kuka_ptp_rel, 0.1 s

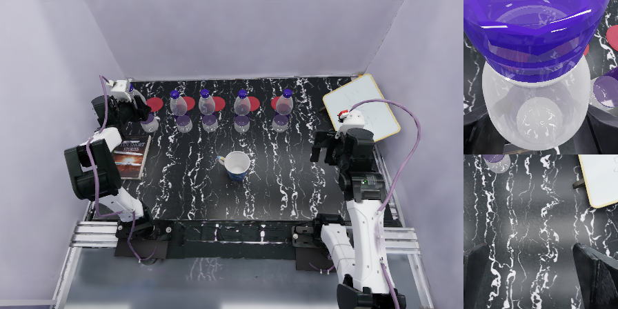R joints 1 37 51 -45 -1 1, 226 -298 248, 86 2 -51, 2 -100 0, 91. L joints 21 92 51 19 31 4, 440 381 155, 93 -21 -31, -17 -97 14, 58. Camera -214 -38 958, 49 5 -87, 6 -100 -3

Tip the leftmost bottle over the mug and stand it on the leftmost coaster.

L: PTP_REL {A1 -0.98, A2 -1.65, A3 -0.44, A4 -1.86, A5 -0.57, A6 -1.07}
L: GRIP(18.1)
